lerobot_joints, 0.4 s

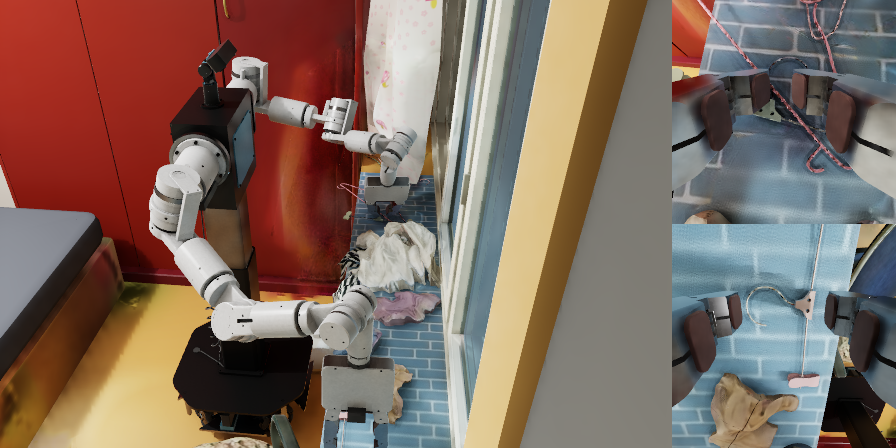R joints 163 -46 68 44 -147 113 67, 493 -773 46, -1 -7 -100, -100 0 1, 100. L joints 5 103 146 34 -27 -127 58, 525 307 17, -4 57 -82, 100 6 -1, 32. Camera 532 -1624 1276, -8 82 -56, 100 10 0
{"right_j1.pos": 162.9, "right_j2.pos": -46.5, "right_j3.pos": 68.0, "right_j4.pos": 44.1, "right_j5.pos": -147.1, "right_j6.pos": 113.0, "right_j7.pos": 66.6, "right_grip.pos": 99, "left_j1.pos": 5.0, "left_j2.pos": 102.7, "left_j3.pos": 145.5, "left_j4.pos": 34.1, "left_j5.pos": -26.6, "left_j6.pos": -126.6, "left_j7.pos": 57.8, "left_grip.pos": 31}

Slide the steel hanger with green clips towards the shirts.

{"right_j1.pos": 162.9, "right_j2.pos": -46.5, "right_j3.pos": 68.0, "right_j4.pos": 44.1, "right_j5.pos": -147.1, "right_j6.pos": 113.0, "right_j7.pos": 66.6, "right_grip.pos": 99, "left_j1.pos": 4.6, "left_j2.pos": 103.5, "left_j3.pos": 145.5, "left_j4.pos": 32.7, "left_j5.pos": -26.6, "left_j6.pos": -126.0, "left_j7.pos": 58.2, "left_grip.pos": 30}
